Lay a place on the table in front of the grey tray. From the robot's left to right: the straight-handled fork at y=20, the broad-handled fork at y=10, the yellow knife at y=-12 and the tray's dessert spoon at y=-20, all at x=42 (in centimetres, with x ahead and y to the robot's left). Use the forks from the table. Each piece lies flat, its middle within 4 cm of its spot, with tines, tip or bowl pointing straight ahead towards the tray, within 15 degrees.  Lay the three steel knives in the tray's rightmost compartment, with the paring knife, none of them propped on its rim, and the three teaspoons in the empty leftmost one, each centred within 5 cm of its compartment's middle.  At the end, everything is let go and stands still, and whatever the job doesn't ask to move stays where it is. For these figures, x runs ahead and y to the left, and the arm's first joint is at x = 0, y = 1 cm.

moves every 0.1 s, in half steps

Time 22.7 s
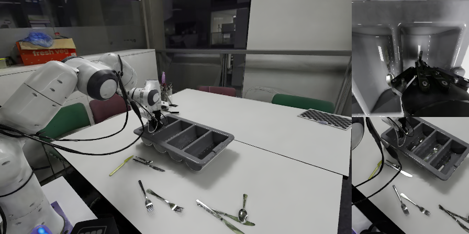C525 R465649506498600500428498569008e426533405

R509514518
R508510515
R505506510
R505502504
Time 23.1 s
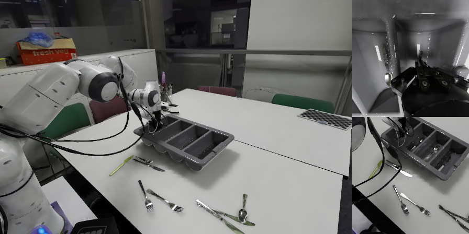C525 R465651508500600500428500570008e425535407

hold
R501496496
R499496496
R497498497
R497498495
R497498495
R497498495
R497498495
R497498495
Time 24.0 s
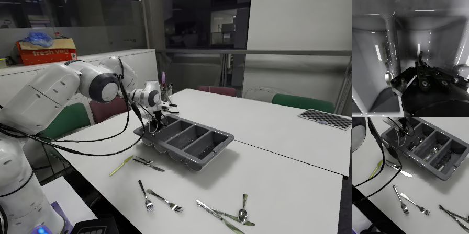C525 R466651508500600501428500570008e425536407

R497498495497498501514
R497498495497498501512
R497498495497498501512
R497498495
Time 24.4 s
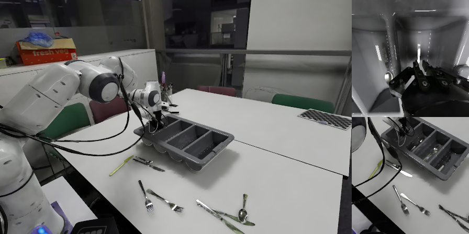C525 R466651508500600500428500570020e425535407

R497464497
R499428497
R497384497500502500500
R494352494
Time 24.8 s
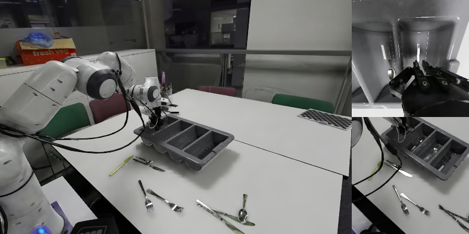C525 R467642508501600499429501570020e424531405

R475372467501518503500
R460406441504534501500
R461452439501530503500
R455480426502538501500
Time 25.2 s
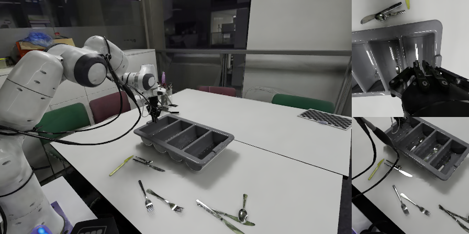C525 R463627504502600499437502578020e419519400

R451490423504544499500
R448492414507552498500
R444486406508556496500
R446480400506558494500
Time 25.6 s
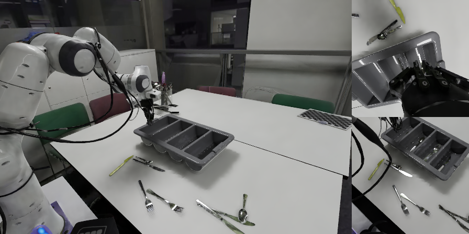C525 R457627494502600499457502590020e414510394

R444476400506560494500
R444476400506560494500
R445478404506560494500
R446486409506558494500
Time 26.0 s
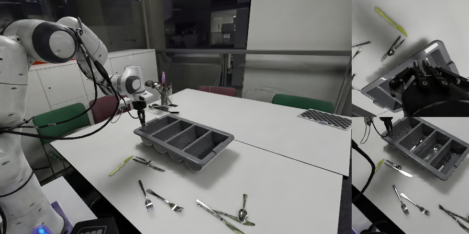C525 R450625480505600498484503599020e406501387

R448494416507558492500
R451508423507558492500
R455520431506558494500
R458536440506558494500
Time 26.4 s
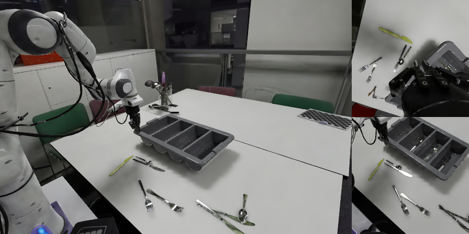C525 R443627469507600496513503599020e399496382

R465548446506558494500
R477536467506542494500
R483538475504536493500
R489536484504532493500
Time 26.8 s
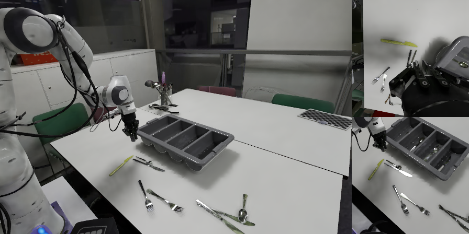C525 R439633462508599494534503594020e398495381

R490536486506530494500
R490536491506526496500
R493536496505522497500
R494532500505520497500
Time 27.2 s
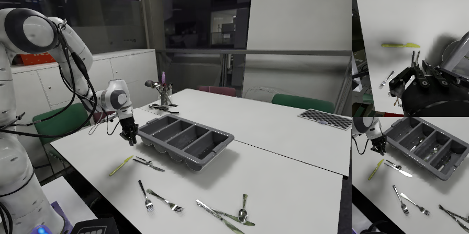C525 R437638458509599492546503589020e398495382

R497530503505516497500
R496526505505514497500
R496526505505514497500
R496526505505514497500
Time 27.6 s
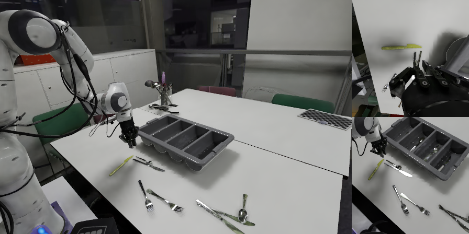C525 R437641457509599491552503585020e398496383

R496522505505512497500
R498518508505508497500
R499512510505504497500
R500510513507502498500
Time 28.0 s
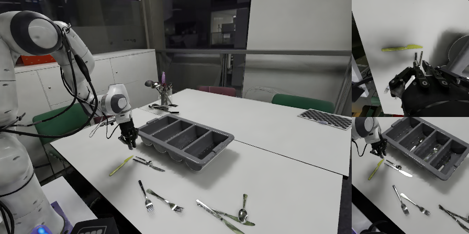C525 R436642457510599491555502584020e399497384

R500508513507502498500
R500508513506502500500
R499508508
R500506506
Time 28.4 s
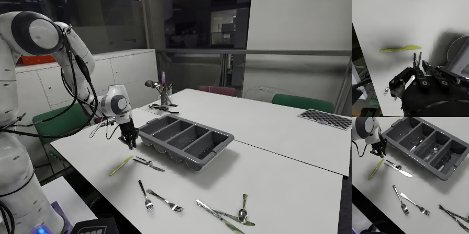C525 R436643458510599493555500583020e399497385

R499502504
hold
hold
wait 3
R506512502500492500505
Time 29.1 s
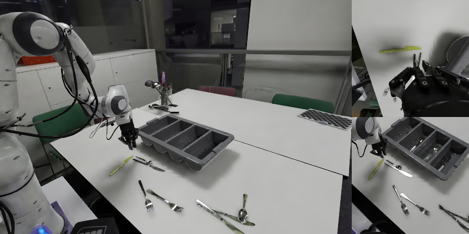C525 R436643458510599494555500583021e399497385

R511526504500482500505
R519546506498470499500
R523560506498462499500
R521552507498468499500
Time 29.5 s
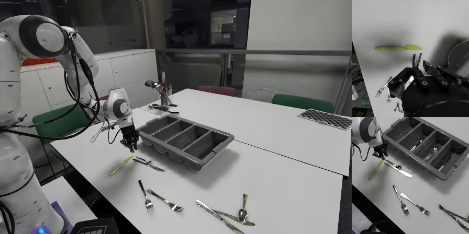C525 R438648458511599495546499589025e401499387

R518550510499476502500
R515544513499482502500
R515540513500484500500
R513536513500486500500
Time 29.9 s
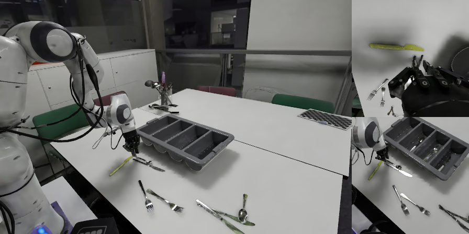C525 R439654458511599496539500592025e405502391

R511526512498490499500
R509522511498492499500
R511520512498492499500
R510520509500494500500
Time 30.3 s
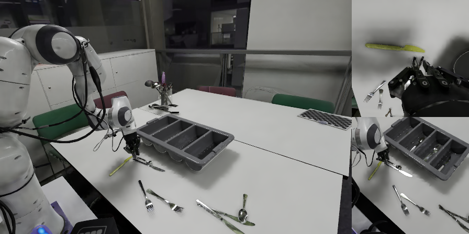C525 R439657458511599496538500593025e406504393

R510522509500494500500
R510524508
R510518508
R510512509
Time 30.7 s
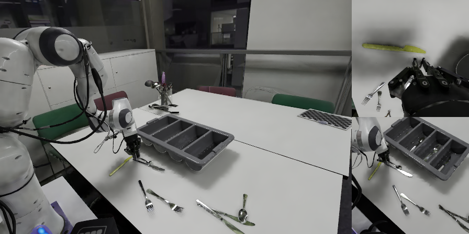C525 R439660458511599496537500593025e407506394

R508508509
R508508507
R506508506
R506508506
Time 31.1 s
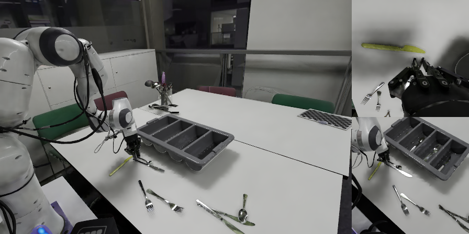C525 R439660459511599496537500593025e407506394

R506508506
R505508504
R504508501
R503508499
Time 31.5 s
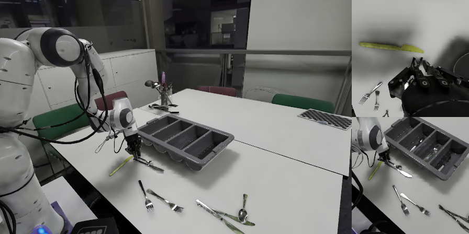C525 R440660460511599496536499593025e407506395

R501508498
R501508498
R499508496
R499508496
R499508496
R499508496
R499508496
R499508496
R499506496498500499476
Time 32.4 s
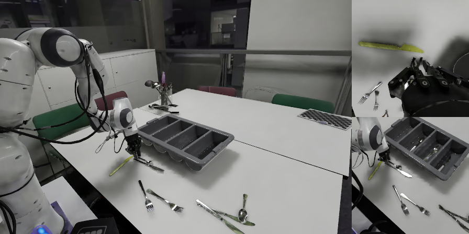C525 R440660460511599496535499594024e407506395

R499504496498500499476
R499504496497500501478
R497502497499502502489
R496500494
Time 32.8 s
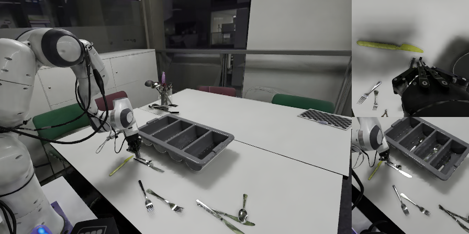C525 R440660460512599496535499594000e407506395

R496500494
R492468493499500502500
R488434492
R486388491499488502500
R485344487499478504500
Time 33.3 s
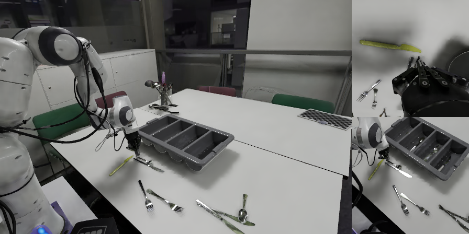C525 R440655462511599497531499595001e405504392

R487316481499466504500
R488352471499474502500
R487356462497468501500
R488370471497462503500
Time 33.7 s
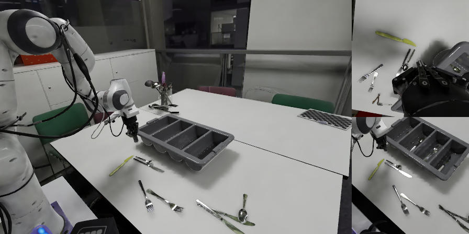C525 R441634464510599500515499599001e398495382

R493370483496454505500
R504380506498452506500
R515394526498452506500
R523420545496456505500
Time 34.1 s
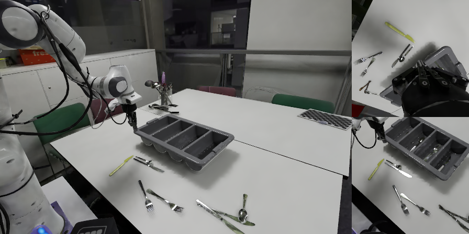C525 R443619467509600502490499599001e394492376

R528442557496458507500
R530462569495462509500
R532478576497464510500
R534488583497466510500
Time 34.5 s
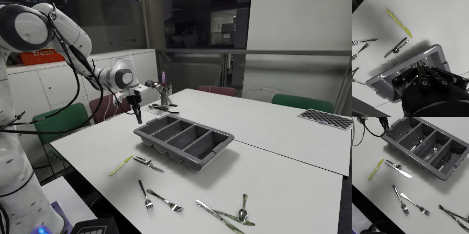C525 R448614477507600503470500595001e397494380

R535492585497468510500
R537494586495468509500
R539492586496466507500
R541496587496464507500
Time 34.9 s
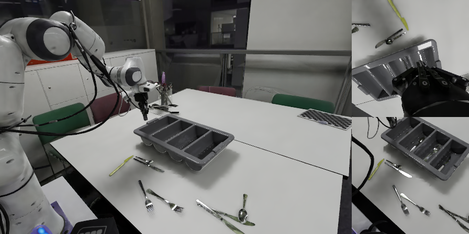C525 R454615489504600503454499589001e405501388

R540498589496464507500
R537512581494462506500
R531526578494460504500
R520546555494464504500
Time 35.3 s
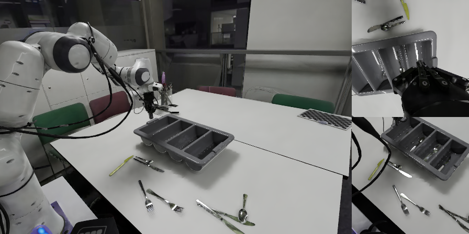C525 R460620499502600502438500578001e413511396

R507562536496468505500
R500570519497478503500
R498570512497484501500
R498568514500492500500
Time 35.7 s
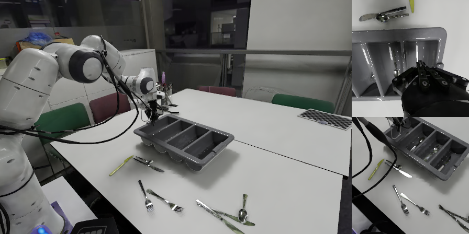C525 R461634501499600499429500571001e417519401

R498560514
R499538515
R502528513
R504520514
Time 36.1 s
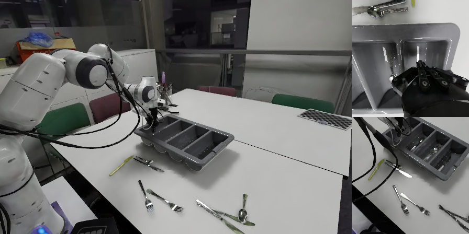C525 R460644501498600498429500570001e419524404

R504516514
R502512513
R503506511
R503500511
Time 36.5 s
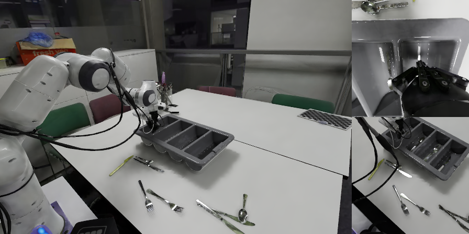C525 R460649501498600498428500570001e420527406

R503498511
R503496511
R503496511
R503498511
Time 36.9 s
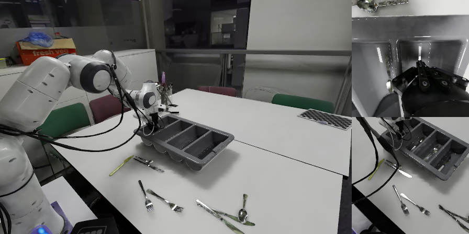C525 R460652501498600498428500570001e420528406

R503492511
R503486511
R503484509
R505482510
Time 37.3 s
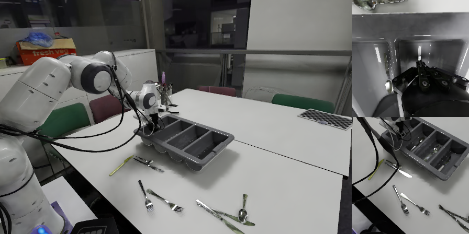C525 R461653502498600499428500569001e420529407

R504482508
R501486504
R497488501
R499492497
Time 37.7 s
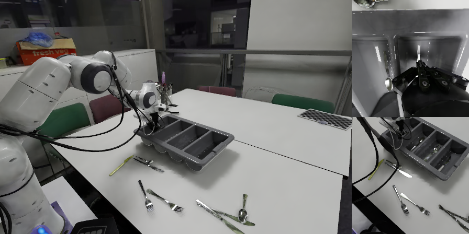C525 R461652503499600500428500569001e420529407

R497492495
R499494496
R497496495
R498498493
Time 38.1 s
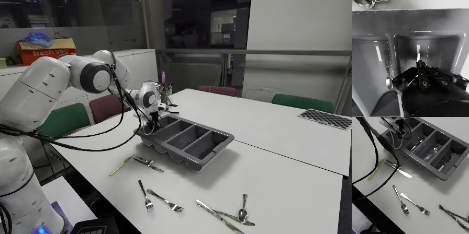C525 R461651504500600500428500570001e420529407

R496500492
R496500492
R496500492
R496500494
R497500497
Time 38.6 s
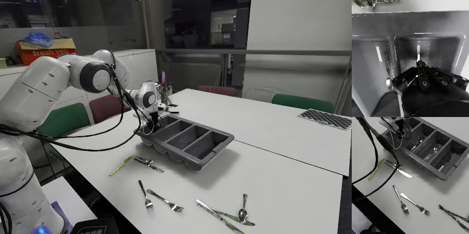C525 R461651503500600500428500570001e420528407

hold
hold
hold
hold
R500464500500500500519
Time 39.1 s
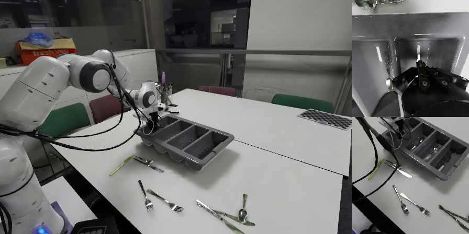C525 R461651503500600500428500570002e419527406

R500430500500500500519
R497386495500502500517
R491354489499504502507
R470374463501520504500
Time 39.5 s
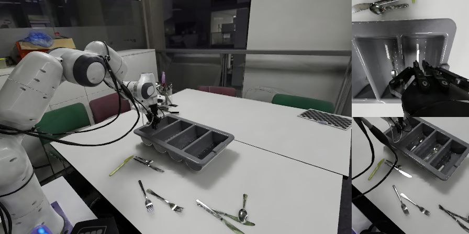C525 R462636503502600500430501571020e417521403

R452408440503534505500
R456454441502530507500
R453480430503536505500
R454490428507542504500
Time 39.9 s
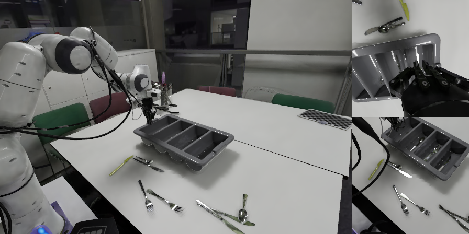C525 R457626496502600500442501582020e411510397

R450490423508550502500
R445486417508554501500
R444480414508556501500
R441476416509556499500
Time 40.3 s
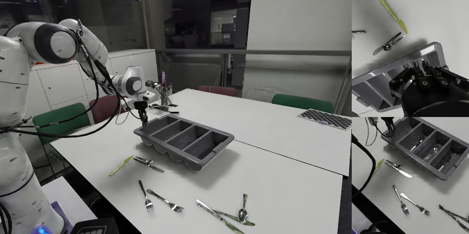C525 R450626484503600501466500594020e405502389

R444484421509554499500
R446490426509554497500
R450506433509556497500
R454520441509556499500
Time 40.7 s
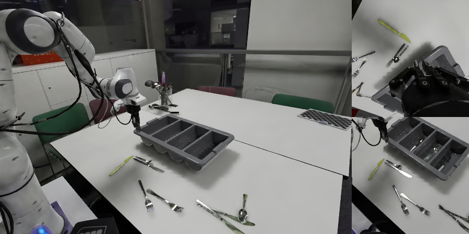C525 R443626472506600502494498600020e397495382

R459536451509556499500
R465548459508554496500
R478536476507538498500
R483538486505532497500
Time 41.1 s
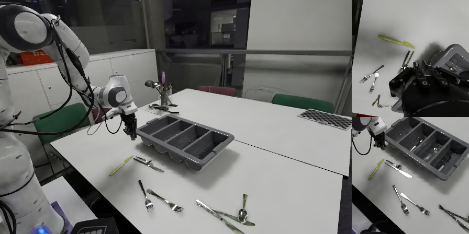C525 R438632464507600502520496598020e395494380

R490536492505528497500
R494538498506528496500
R494538500505524497500
R496536505503518497500
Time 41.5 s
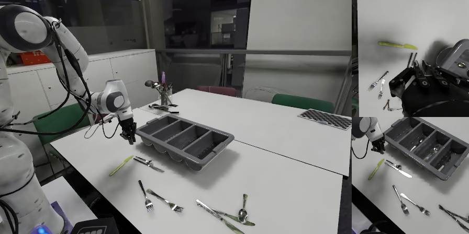C525 R436637461509600502534495594020e394494381

R497534510503514499500
R500530513503512499500
R499528515503512499500
R501528515503510499500
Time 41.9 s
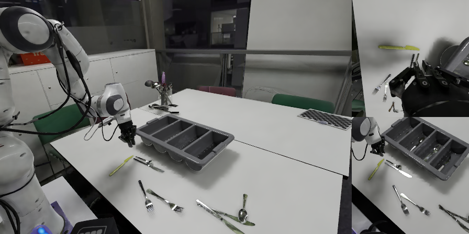C525 R435640459510599501541495591020e395495383

R499528515503510499500
R501526515504508499500
R503520516
R505514518
